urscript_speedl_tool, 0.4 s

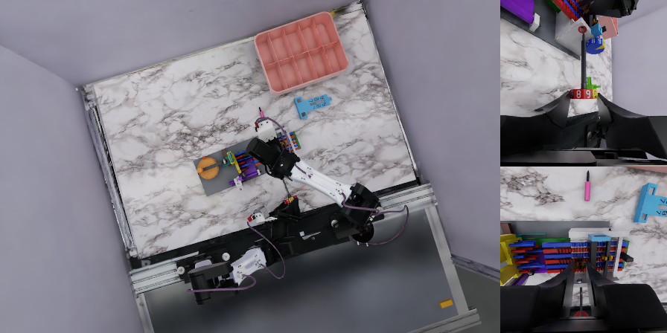R 72 1360 134, -12 86 49, 92 -9 38, 21. L 138 1368 -56, 9 31 95, 53 -82 22, 50. Camera 1462, 0 100 5, 100 0 0

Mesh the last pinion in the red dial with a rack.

speedl(in_tool([-0.005, -0.006, 0.004, 0.02, 0.01, 0.04]), a=5) # right
rq_move(255) # right
speedl(in_tool([0.000, -0.001, 0.000, 0.00, 0.00, 0.00]), a=5) # left
rq_move(229) # left
